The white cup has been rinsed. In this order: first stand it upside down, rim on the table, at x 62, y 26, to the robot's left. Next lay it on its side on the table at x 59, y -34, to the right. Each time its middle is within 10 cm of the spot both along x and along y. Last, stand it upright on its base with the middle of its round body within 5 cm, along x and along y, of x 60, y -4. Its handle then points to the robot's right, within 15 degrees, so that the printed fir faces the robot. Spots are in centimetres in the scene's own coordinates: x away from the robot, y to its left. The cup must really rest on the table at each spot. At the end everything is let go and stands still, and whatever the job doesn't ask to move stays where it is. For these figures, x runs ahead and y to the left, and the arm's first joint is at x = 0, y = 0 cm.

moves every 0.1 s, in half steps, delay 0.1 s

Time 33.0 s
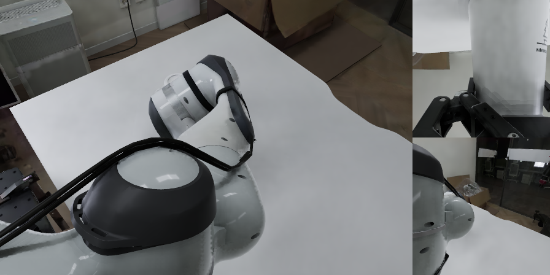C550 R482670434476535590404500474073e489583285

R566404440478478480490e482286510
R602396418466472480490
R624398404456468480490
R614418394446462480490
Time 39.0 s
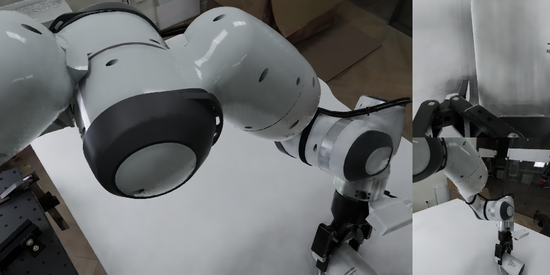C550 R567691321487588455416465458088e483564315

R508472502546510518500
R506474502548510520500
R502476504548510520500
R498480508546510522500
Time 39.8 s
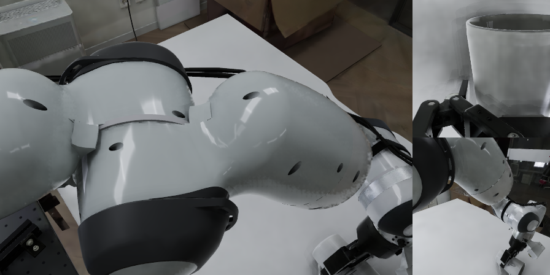C550 R567691320468594494415468458088e488567299

R498480516530502512500
R498480512524500510500
R498482512520498508500
R498482510516496506500
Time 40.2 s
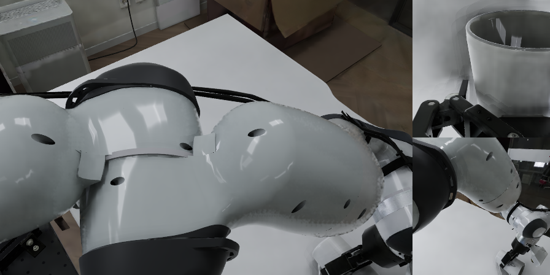C550 R567691321464593504415469458088e488570295

R498482508514496504500
R498482506512494504500
R496482506512494504500
R498482504510496504500
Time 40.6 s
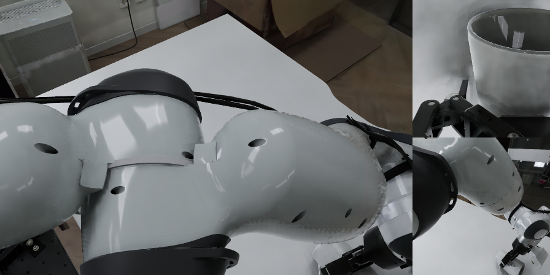C550 R567691321463592507416469456088e489571294

R500484504506498502500
R502486504
R500492504
R498494502
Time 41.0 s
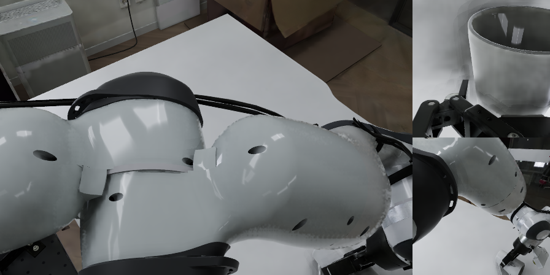C550 R567689321462592509416470455088e489571293

R498496500
hold
hold
hold
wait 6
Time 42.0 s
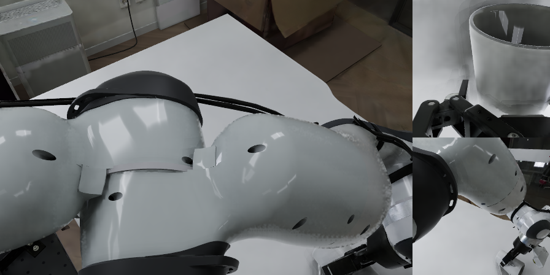C550 R567688322462592510416470455088e489571293

hold
hold
R498502498498500500460
R498502498498500500460
R498502498498500500460
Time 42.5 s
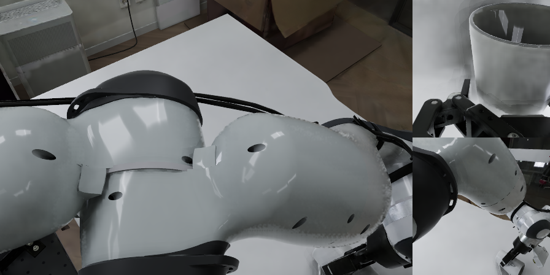C550 R567688322461592509416469454075e489570293

R500502498500500498460
R500502498500500498460
R500502498500500498460
hold
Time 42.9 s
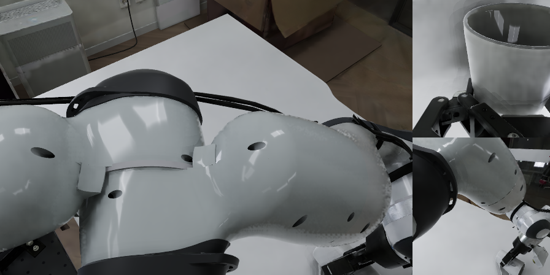C550 R566688321461592509417469454075e488570294

R504502500
R506502500
R506502500
R502496502
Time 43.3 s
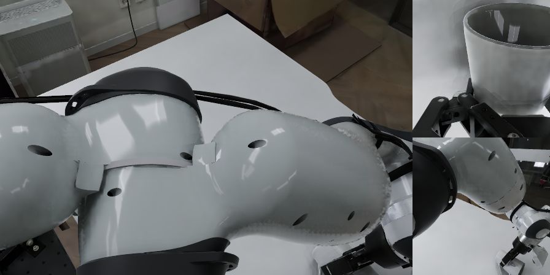C550 R566688321461592509417469454075e488569293

R500490502
R498470506
R498448512500498500490
R482412522496490494490
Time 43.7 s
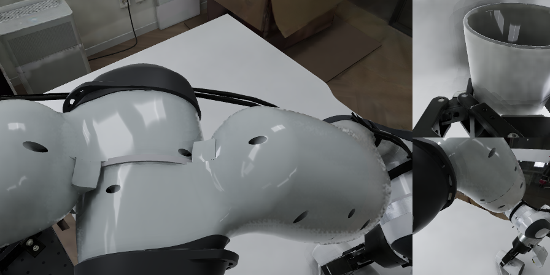C550 R566687322462592508416470454075e488565294

R468384530492482488490
R452384538486470476490
R438396538480460466490
R430420540478454460490
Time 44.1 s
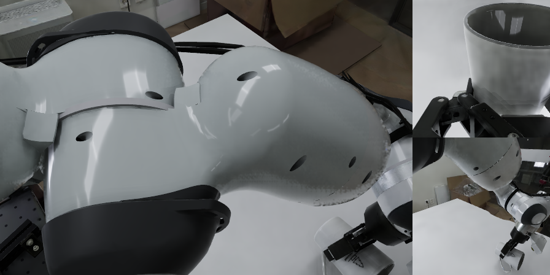C550 R565674327472596502418478447075e483551296

R426438540478452456490
R432452540480454454490
R440460540480454452490
R448464544482456450490
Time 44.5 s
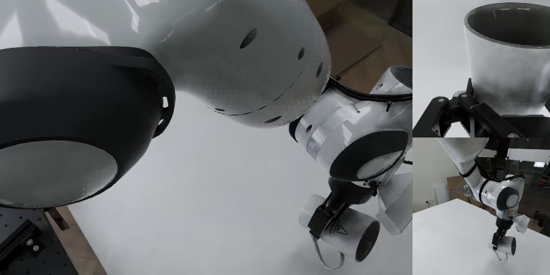C550 R557668335497599489430490430075e473533302

R454466550482458448490
R460470558484460446490
R464472566486460444490
R464484568486460444490
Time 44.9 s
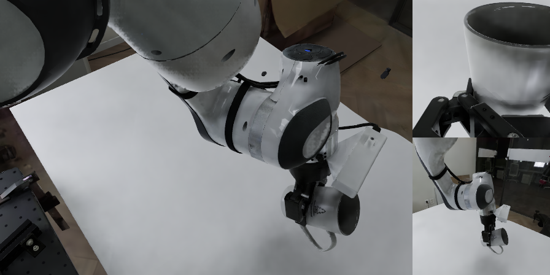C550 R551666343527595483445500416075e463525311

R462494570484462446490
R462506564482466448490
R478504552488476460490
R486512552486474458490
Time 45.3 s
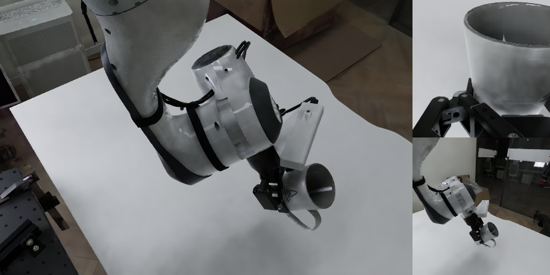C550 R542667350552584482461504408075e454523324

R494516556484472452490
R494520560480470442490
R492524580480468436490
R488528598482466436490
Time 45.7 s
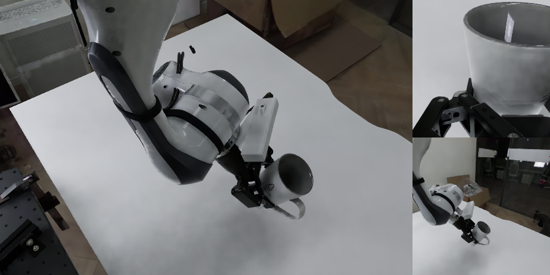C550 R537670354570569483474502403075e448526335

R500520618488468438490
R514514632492470440490
R520518620496476448490
R522528606498480454490
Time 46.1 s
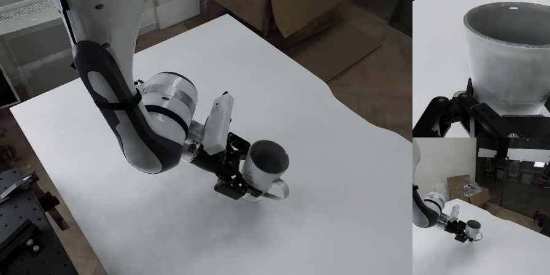C550 R533674366587547487486499401075e442534347

R520536586500484466490
R518540570502488474490
R520534558506492482490
R522524550506494486490
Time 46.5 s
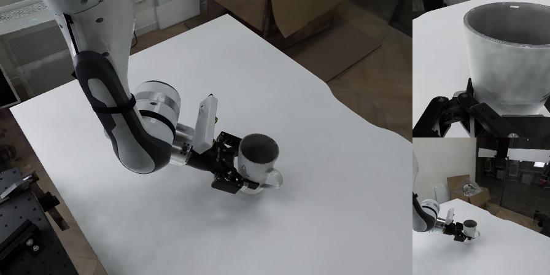C550 R532679371592538490490498400075e440542354

R524518544506494488490
R522516540506496488490
R520516538506496488490
R518518538506496488490
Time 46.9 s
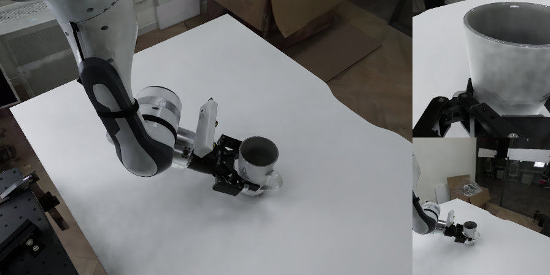C550 R533682372592537490491498400075e441546355

R516514534506496490490
R512512532506496490490
R510512532506496492490
R510512532506496492490
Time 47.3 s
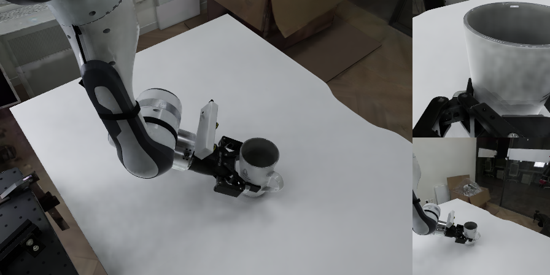C550 R534682372593536490490498400075e441547356

R510512532506496492490
R510512532506496492490
R510512532504494492490
R510512532504494492490
R508512532504494494490
R506512526504496496490
R504512522
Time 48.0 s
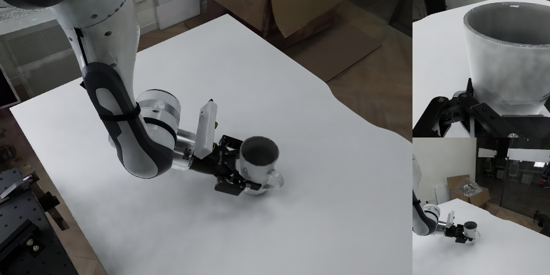C550 R535682374594533491491500400075e442549356

R502512516
R500512512
R500512510
R500512510
R500504502502496502514
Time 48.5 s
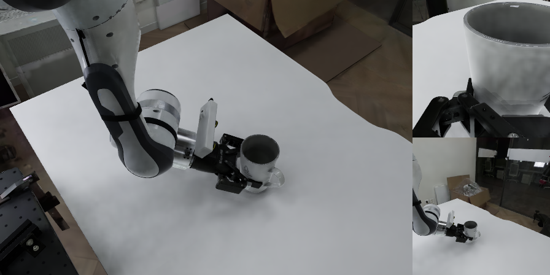C550 R535682375594533492491500400075e442549356

R498498494502498502513
R496498492502498502513
R496498492500500502507
R488492492
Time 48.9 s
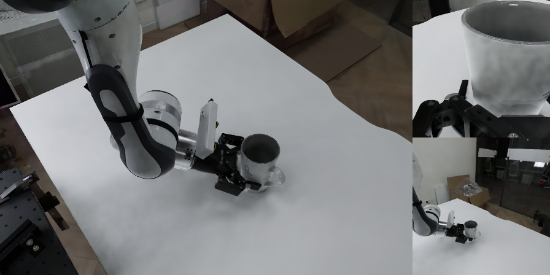C550 R536683375594533493492501400088e443550356

R480486492
R460474494
R442460492
R418426498502502502500
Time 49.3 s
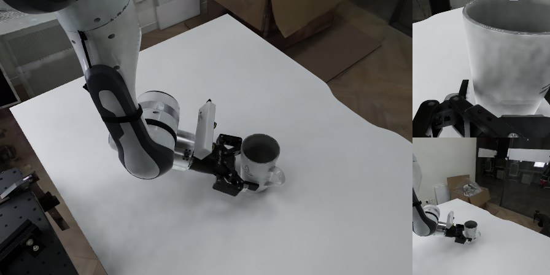C550 R533684376594534494493501400088e441547356

R400396502504502502500
R396366502506504518500
R398348498506502534500
R418348484502502546500
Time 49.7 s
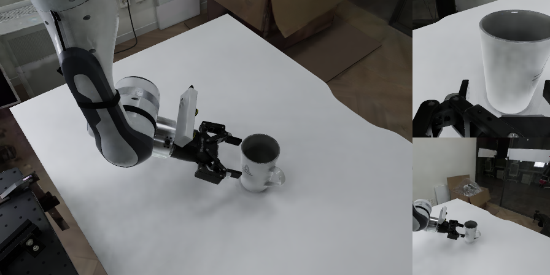C550 R521673381592538497494505400088e437536350

R436354470500502552500
R452380460496502544500
R460406456494502534500
R462444460492500524500
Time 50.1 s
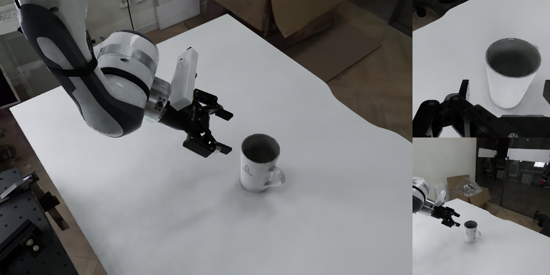C550 R517654380583555497493505400088e433518335

R462472468492500516500
R466490474492500512500
R470498480494500510500
R472498484496500510500
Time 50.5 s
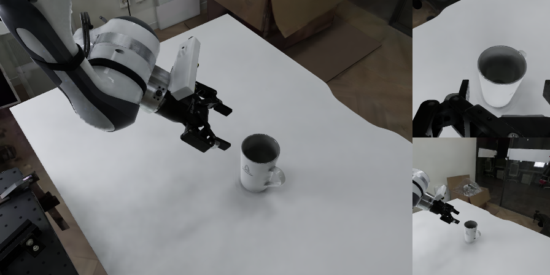C550 R516651378581558496493503400088e432513329

R474496486496500510500
R476496488496500510500
R476496488496500510500
R480492490498500506500
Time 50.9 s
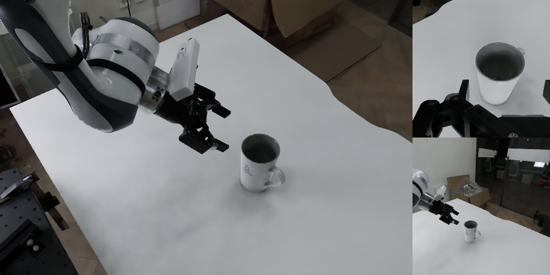C550 R514651377580560495492501400088e432513329

R486492492
R492494494
R496498496
hold
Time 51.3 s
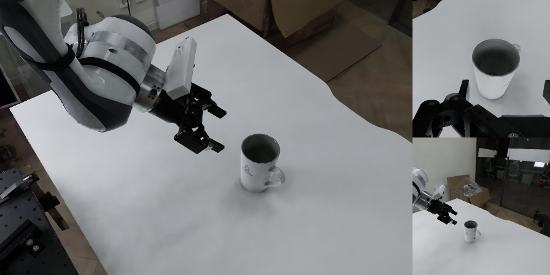C550 R512650376579561495493501400088e431511327

hold
R504502502
R504502502
R504502502
R504504502
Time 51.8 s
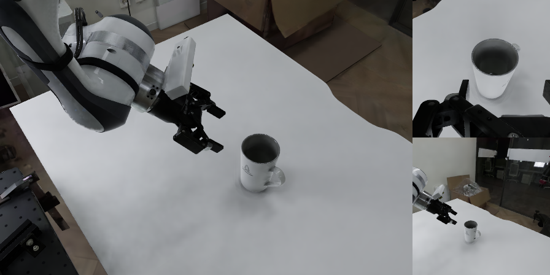C550 R512650376579561495493501400088e431511327

R504504502
R502504502
R502504504
R502504504
R502504504
R502504502
R504502502
R502500502
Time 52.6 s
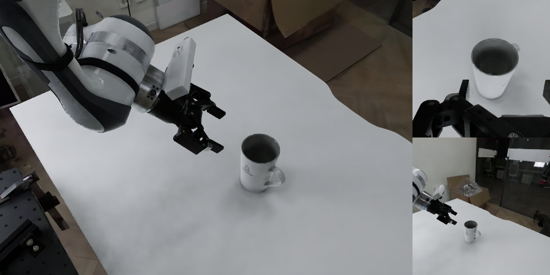C550 R512650376579561495493501400088e431511327

R502500502
hold
hold
hold
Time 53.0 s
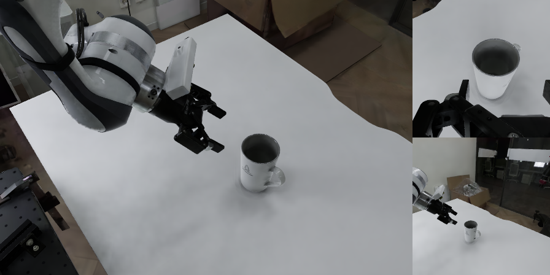C550 R512650376579561495493501400088e431512327

hold
hold
hold
hold
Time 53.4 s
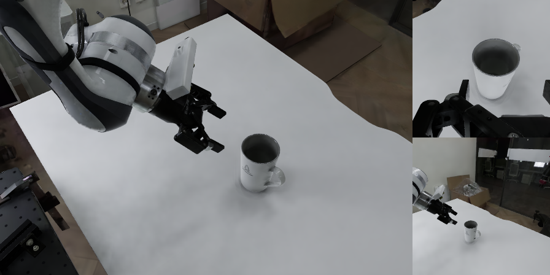C550 R512650376579561495493501400088e431512327

hold
hold
hold
hold
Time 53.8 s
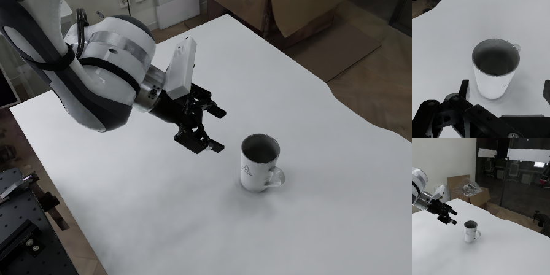C550 R512650376579561495493501400088e431512327

hold
hold
hold
hold
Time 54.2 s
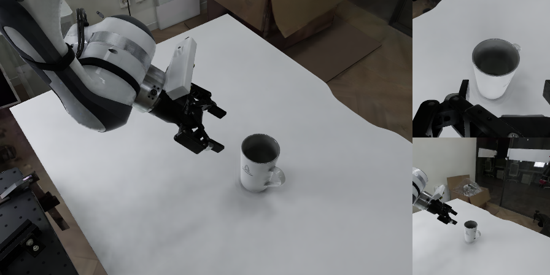C550 R512650376579561495492501400088e431512327

done
